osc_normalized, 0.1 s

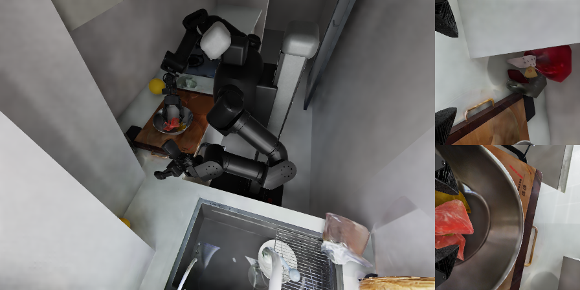R 366 21 294, -14 51 -85, 97 26 0, 70. L 273 347 355, 79 -20 -58, -26 -97 -2, 92. Camera -134 786 1182, 18 -60 -78, -96 -28 0

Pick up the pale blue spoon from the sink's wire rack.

[0.000, 0.000, 0.000, 0.000, 0.000, 0.000, -0.53, 0.000, 0.000, 0.000, 0.000, 0.000, 0.000, -1.00]
